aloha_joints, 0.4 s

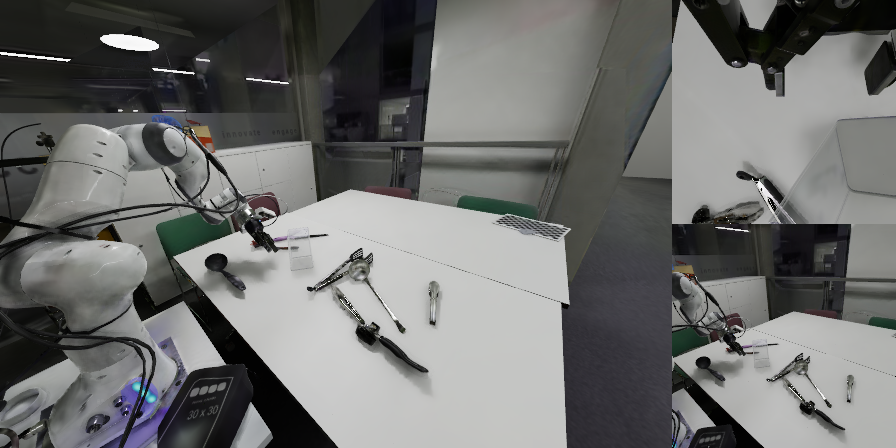R joints 45 40 -7 -101 -38 104 -77, 509 211 95, 8 -77 -64, 69 51 -52, 64. Camera 107 -589 586, 65 64 -41, 68 -73 -6
[0.783, 0.690, -0.114, -1.754, -0.656, 1.821, -1.351, 0.74]

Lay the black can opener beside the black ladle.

[0.688, 0.290, -0.190, -2.311, -0.711, 2.096, -1.245, 0.74]
